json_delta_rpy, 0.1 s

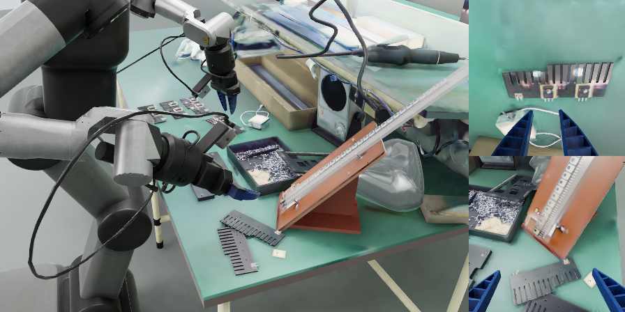R 247 -313 151, 78 23 -58, 28 -96 0, 102. L 414 222 70, 17 6 -98, -32 95 0, 29. Camera -38 -1056 705, 29 80 -52, 94 -35 0

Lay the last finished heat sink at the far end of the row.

{"left": {"position": {"x": 2.2, "y": 0.7, "z": -16.5}, "rotation": {"roll": -0.3, "pitch": 0.2, "yaw": -0.6}}}
